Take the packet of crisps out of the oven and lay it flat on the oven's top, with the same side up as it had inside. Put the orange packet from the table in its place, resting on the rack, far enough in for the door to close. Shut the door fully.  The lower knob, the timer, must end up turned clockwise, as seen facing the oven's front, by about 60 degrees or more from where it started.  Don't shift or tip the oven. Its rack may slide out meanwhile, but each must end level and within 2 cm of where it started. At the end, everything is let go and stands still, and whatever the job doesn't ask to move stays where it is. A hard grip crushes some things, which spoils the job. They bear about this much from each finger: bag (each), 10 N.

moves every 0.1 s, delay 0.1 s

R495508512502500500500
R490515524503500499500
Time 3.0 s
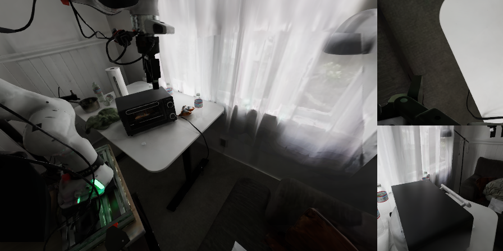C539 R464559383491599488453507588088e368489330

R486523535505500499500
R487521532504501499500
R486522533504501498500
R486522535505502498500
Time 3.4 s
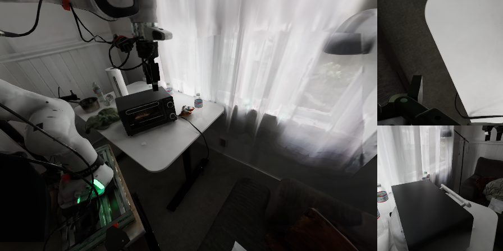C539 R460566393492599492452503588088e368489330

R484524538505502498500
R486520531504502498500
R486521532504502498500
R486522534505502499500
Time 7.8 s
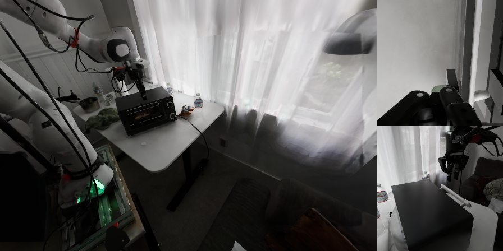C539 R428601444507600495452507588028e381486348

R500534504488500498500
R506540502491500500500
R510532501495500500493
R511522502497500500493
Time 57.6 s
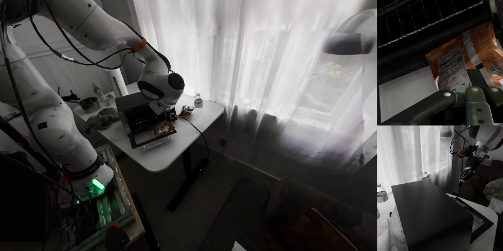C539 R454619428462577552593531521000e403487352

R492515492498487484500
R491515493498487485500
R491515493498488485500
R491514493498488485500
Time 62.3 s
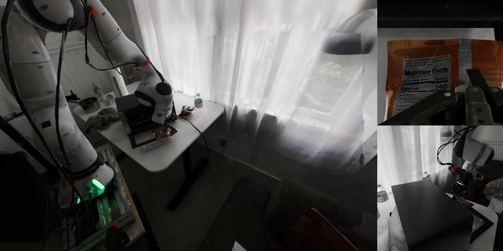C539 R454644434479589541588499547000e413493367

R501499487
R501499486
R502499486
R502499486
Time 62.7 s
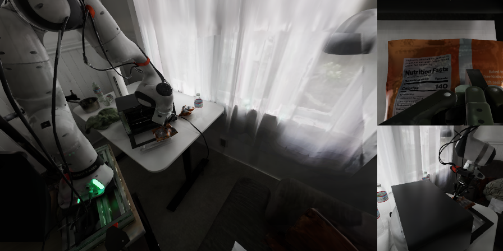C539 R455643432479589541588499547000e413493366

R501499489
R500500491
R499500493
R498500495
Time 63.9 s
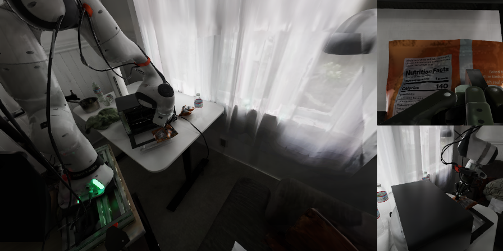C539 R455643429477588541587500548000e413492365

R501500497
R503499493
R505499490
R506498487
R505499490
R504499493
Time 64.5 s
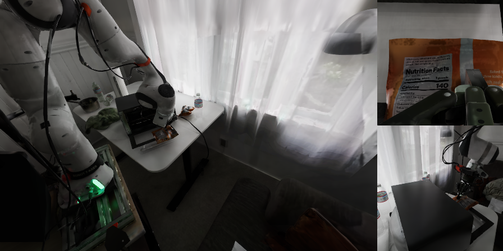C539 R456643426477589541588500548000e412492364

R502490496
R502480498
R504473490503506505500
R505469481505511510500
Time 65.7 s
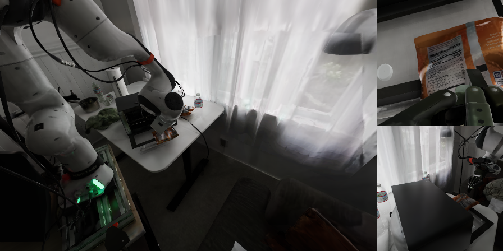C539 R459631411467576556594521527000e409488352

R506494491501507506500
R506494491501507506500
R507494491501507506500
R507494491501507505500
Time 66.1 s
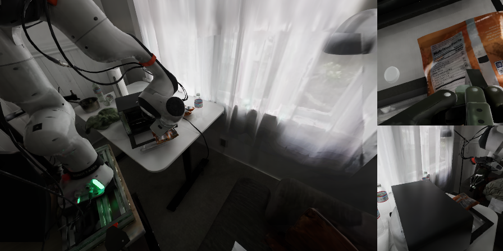C539 R459630408466573559594526523000e409488351

R508494491501506505500
R508494491501506505500
R508495494501505503500
R508497496500504502500
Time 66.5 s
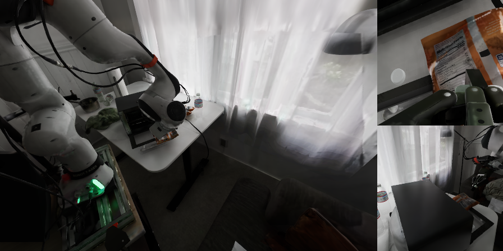C539 R459629406465571561594529519000e409488350

R507498499
R507498500
R507498500
R507498500
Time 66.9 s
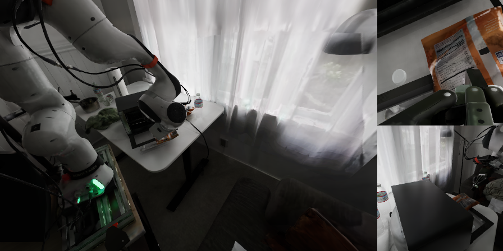C539 R459628405465571562594530519000e409488349

R507498500
R506498501
R504499501
R502500501
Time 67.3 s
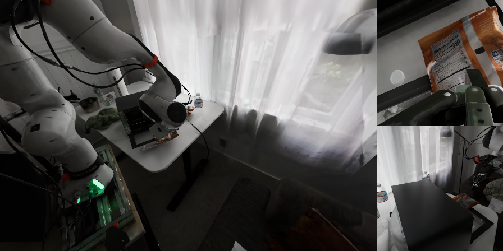C539 R461628405466571562594530517000e409488349

hold
hold
hold
hold
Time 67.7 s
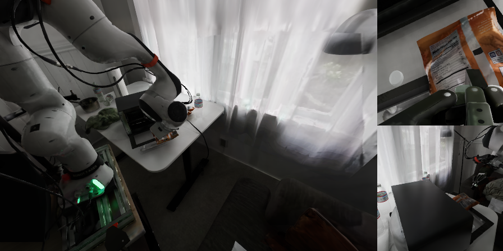C539 R461628405466571562594530517000e409488349

hold
hold
R501504499500504507540
R502508497499507513540
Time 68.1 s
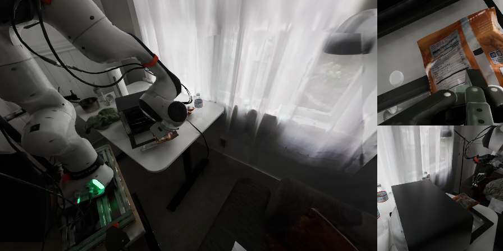C539 R461627405465570562593533515008e411489350

R505511496499510519540
R507515494499511522537
R509517493498512523527
R509519493498512523518
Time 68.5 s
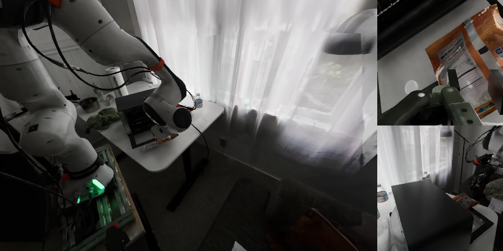C539 R461629405459564565587550506042e416491351

R509518494498512523508
R509518495498513524500
R510517495498513524500
R511517496498514523500
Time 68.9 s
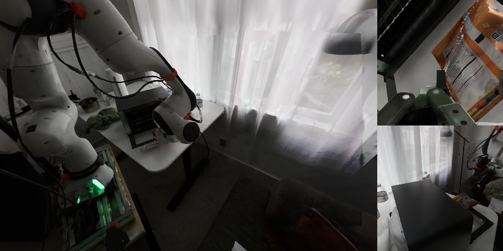C539 R462633402452554569570571493050e427496354

R512516496499514523500
R513516497499514523500
R513516498499515523500
R513517498499515522500
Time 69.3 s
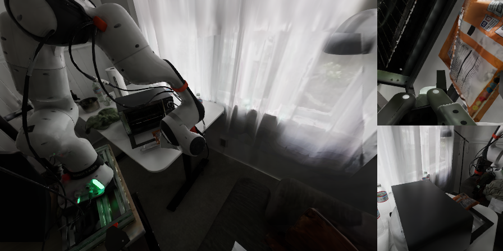C539 R463635401450545574552584484050e435502355

R513517498499515522500
R513517498499515522500
R513517498499515522500
R513518498500515522500
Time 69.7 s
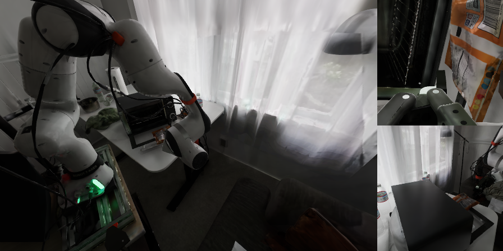C539 R464639400450535579528593477050e444508355

R506523508505511520500
R501527516510508516500
R500526517509505511500
R498523521508504507500
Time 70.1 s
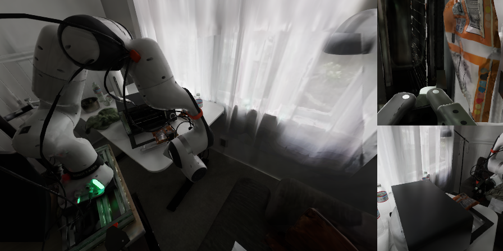C539 R463643402452521585508598480050e451516355

R498517522506503503500
R499511522506503501500
R501507516504502499500
R502506513504502498500
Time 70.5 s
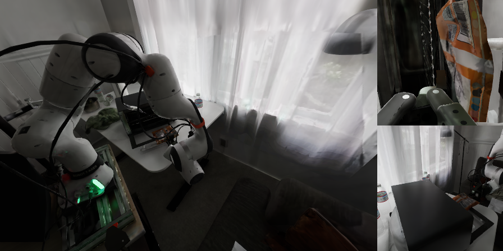C539 R461646408451513586501599485050e456523356

R502507511503503497500
R501508511503503498500
R500509511503503498500
R499509511503503498500
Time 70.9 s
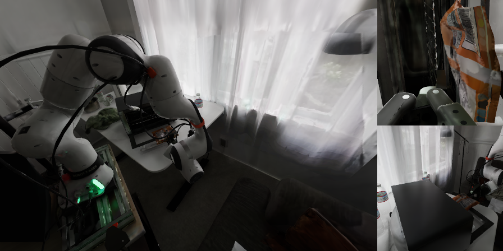C539 R460645410451511586500599487050e456524356

R499509511503503497500
R500509510503503497500
R501509507502503497500
R502508505502502497500
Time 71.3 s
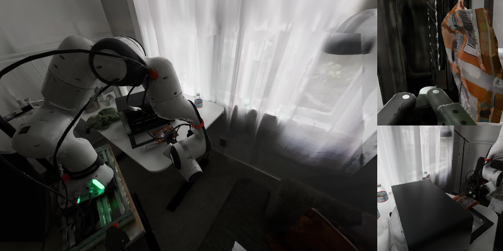C539 R459646412451509587499599489050e457525357

R503508503501502497500
R504508503501502496500
R503508502501502496500
R503508502501503496500
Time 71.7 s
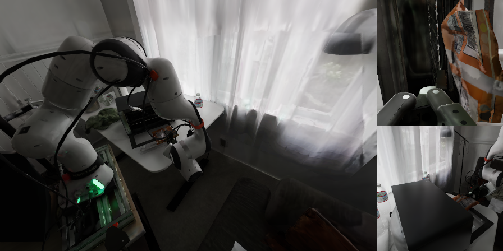C539 R459646413451509587500599489050e457525357

R502508502501502497500
R501507501
R500505500
R500503500
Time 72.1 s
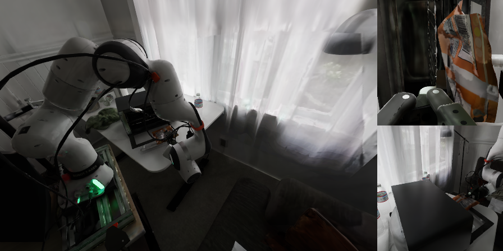C539 R460648413453509588502600491050e458526357

hold
hold
hold
hold
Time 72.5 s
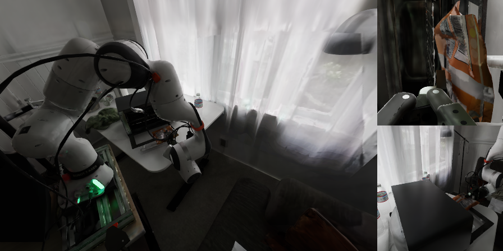C539 R460648413453509588502600491050e458527358

hold
hold
R500499500499500500473
R500499500499500500473
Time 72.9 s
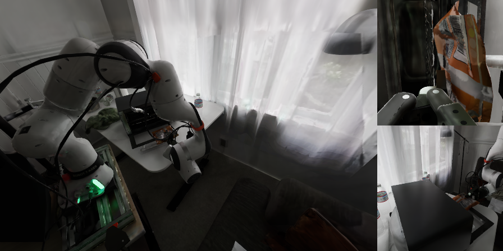C539 R460648413453509588502600491047e458527358

R500499500499500500477
R500499500499500500487
hold
R499502499
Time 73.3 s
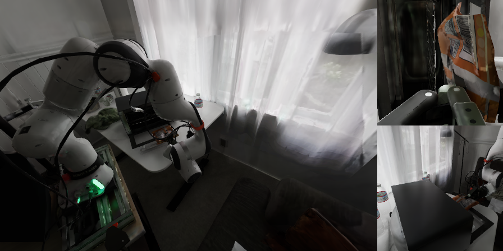C539 R460647413453509588503600491023e457526358

R499501499
R498501499
R499501499
R499501499
R499501499
hold
R499493499502500501500
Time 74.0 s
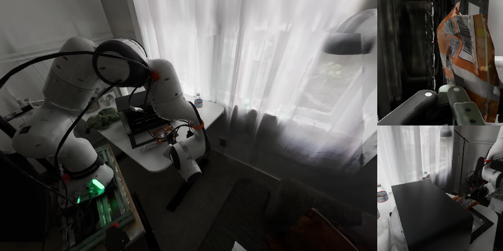C539 R460647413453510588502599490024e457526358

R499485500504499501500
R499477500506499501500
R499469500508499501500
R499470499508499501500
R499474499507499501500
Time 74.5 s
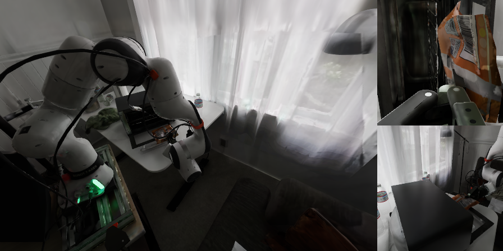C539 R460645414453509588502600491024e456525358

R499479498506499501500
R499482497506499501500
R499483497506499501500
R499483497506499501500
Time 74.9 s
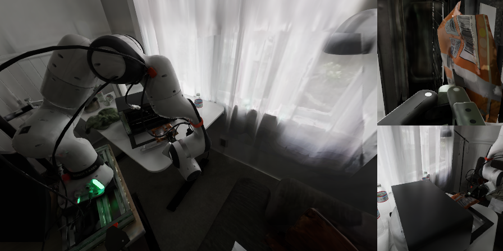C539 R460643414453508588502600493024e456523357

R500486497505499501500
R500491498503499500500
R500495500
R500499502
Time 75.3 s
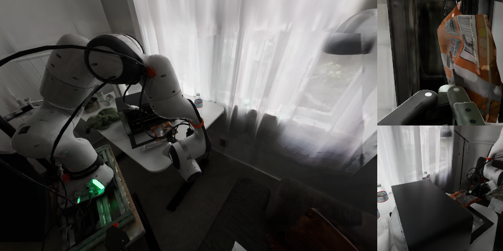C539 R460639413453504588501600496024e456523356

R499501502
R499502502
R499502502
R500502502
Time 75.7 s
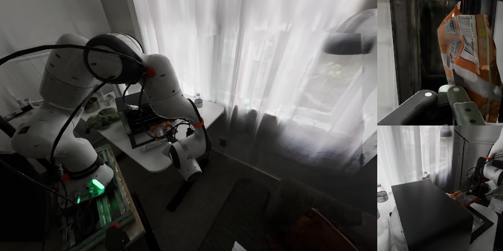C539 R460639413452504588501600497024e456523356

R500502501
R501502500
R501503500
R501503500
R501503500
R495484506
R489465513500500500500
R483447519501500501500
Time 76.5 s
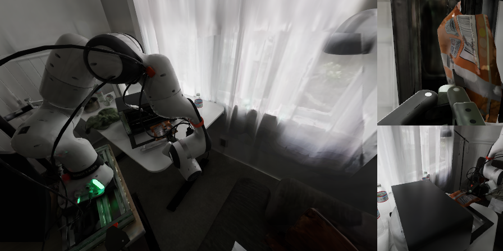C539 R459638414452503588502600498024e454520356

R479434523
R478427524
R478425524499502502500
R477426524499503502500
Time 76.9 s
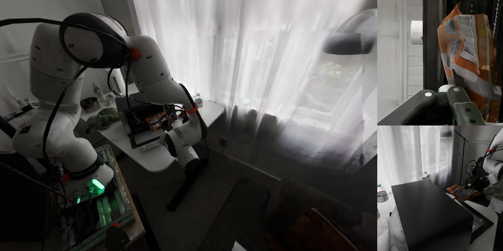C539 R453618421449502586503600500024e442507356

R477427525500504503500
R474434531499504503500
R471441536498504503500
R469457541497504502500
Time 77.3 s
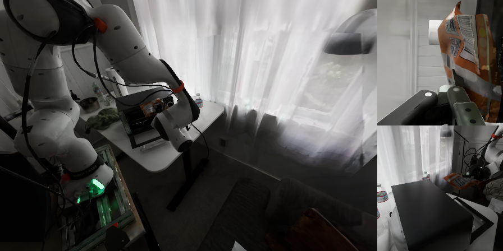C539 R446600430449500586502600501024e427496354

R470471543496504501500
R473482539495504501500
R476490539495504501500
R478495539495504501500
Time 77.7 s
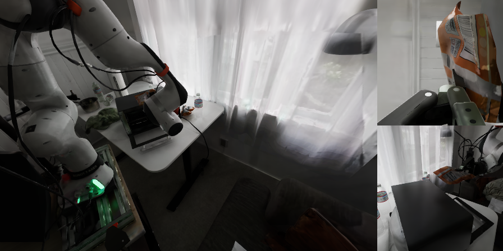C539 R438595442449503586504600498024e416491355

R480497537496504501500
R479498539496503501500
R479498540495503501500
R481497539495503501500
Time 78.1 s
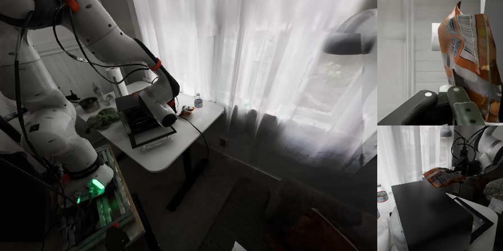C539 R432595452450506586505600496024e412490357

R480498540495503501500
R481499541494503500500
R484499538494503500500
R486508537489503498500
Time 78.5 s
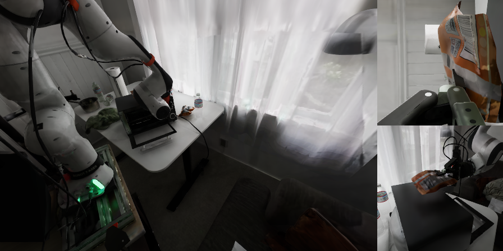C539 R424597463450511586508599492024e409490360

R487516537485504495500
R492513528487504496500
R495508520490503498500
R500505511493503500500
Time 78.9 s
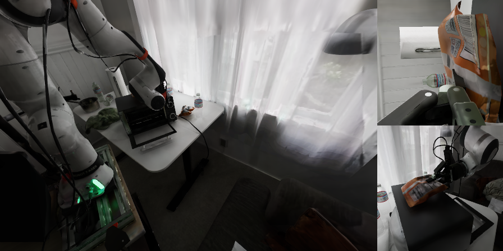C539 R419602471451525584515597480024e406489362

R505502506491504498513
R505500505488504497513
R502496504486504495524
R499492504484502495514
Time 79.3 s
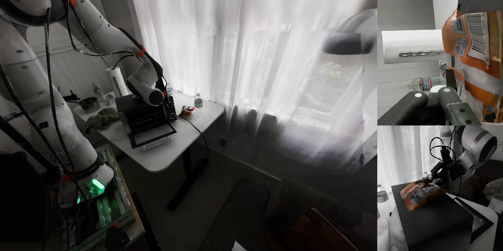C539 R421604472454534582519594471037e403489361

R498493502484502494526
R498495501484502494517
R500498499484502494526
R500500498484503494519
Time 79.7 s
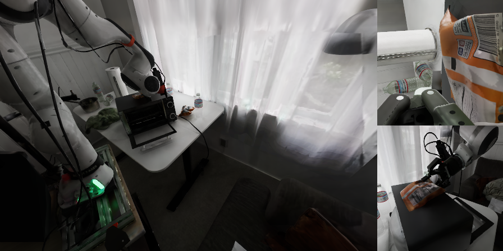C539 R421604472458552574528585456071e397487358

R506500489483503494521
R511500480483503493512
R521478484487499490511
R528457491492496488500
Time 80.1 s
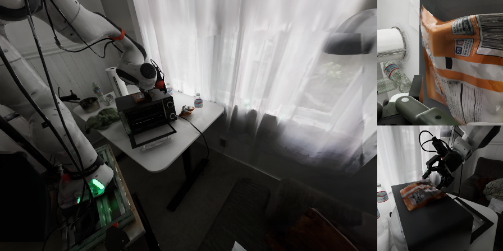C539 R425603468463568564538574444088e392486354

R523459497496497491500
R515469500499500496500
R504485498
R499497497499501504500
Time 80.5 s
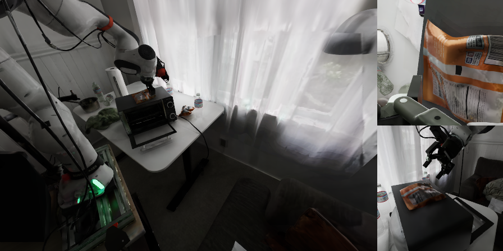C539 R430594469468571562546569445088e388486351

R498501497499501504500
R498501497499501505500
R499501497499501504500
R499501498499501503500
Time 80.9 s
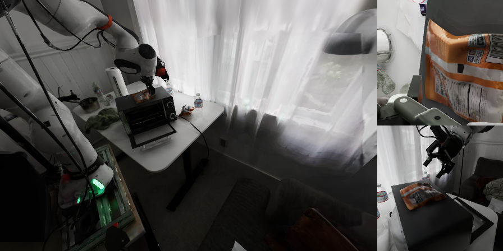C539 R429594468466571562544570444088e388486350

hold
hold
hold
hold
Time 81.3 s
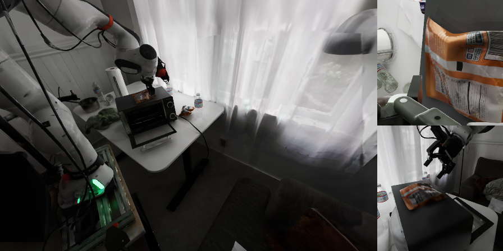C539 R429594468466571562543570443088e388486350

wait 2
R512498503499496493474
R524496506498491486474
R536493510497488481478
R543492515498487478488
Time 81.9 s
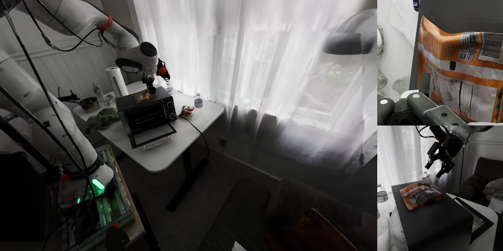C539 R433594467468576557554564445064e389486351

R547494518498486478500
R548497520497486478500
R550500523496484479500
R551502525496483480500
